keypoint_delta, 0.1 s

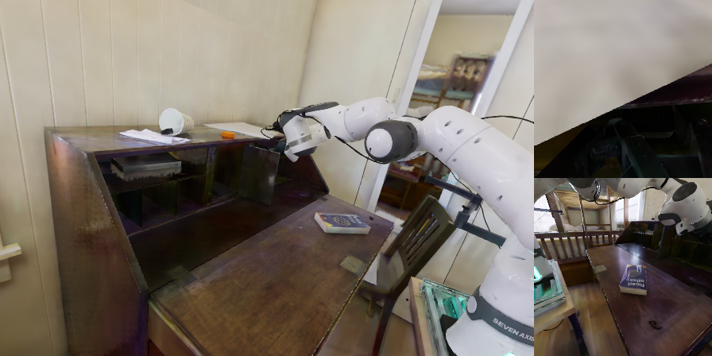R 39 302 1210, -64 52 56, 66 0 75, 42. Camera 448, 5 33 94, 99 -16 0

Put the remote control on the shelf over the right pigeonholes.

R499500504526499532474499472
